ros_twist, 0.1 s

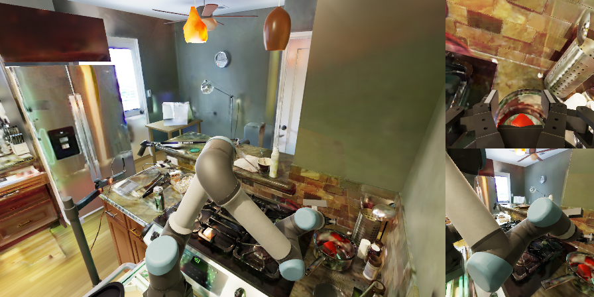R 554 -437 395, 81 -13 -57, 6 -95 29, 52. Camera -321 -493 1070, 75 53 -39, 57 -82 0

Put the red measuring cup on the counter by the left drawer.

twist: {linear: {x: 0.014, y: -0.055, z: -0.084}, angular: {x: -0.26, y: 1.00, z: 0.36}}
gripper: {position: 0.057}
